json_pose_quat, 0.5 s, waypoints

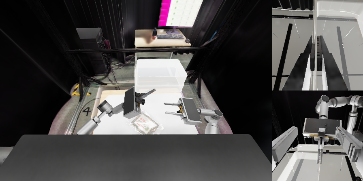R 404 -182 233, 8 99 7, -100 8 5, 55. L 412 -77 399, 7 -75 65, 100 3 -8, 3. Base. Head 0 52. Camera 143 -1 738, 62 1 -79, 0 -100 -1
{"right": {"position": [0.404, -0.182, 0.233], "rotation": [0.526, -0.447, 0.513, 0.511], "gripper": 0.055}, "left": {"position": [0.412, -0.077, 0.399], "rotation": [0.642, 0.264, 0.322, -0.644], "gripper": 0.003}, "base": [0.000, 0.000, 0.000], "head": [0.000, 0.906]}

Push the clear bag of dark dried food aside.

{"right": {"position": [0.386, -0.093, 0.117], "rotation": [0.337, -0.543, 0.654, 0.406]}, "left": {"rotation": [0.641, 0.263, 0.322, -0.645], "gripper": 0.000}, "base": [0.000, 0.000, -0.001]}
